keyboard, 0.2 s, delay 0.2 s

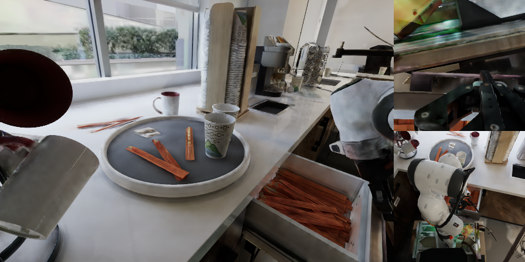R 492 369 345, 39 86 -33, -64 0 -76, 0. Camera 515, 2 41 91, 100 -4 0

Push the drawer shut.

> a23 f1 w19 i2 j3
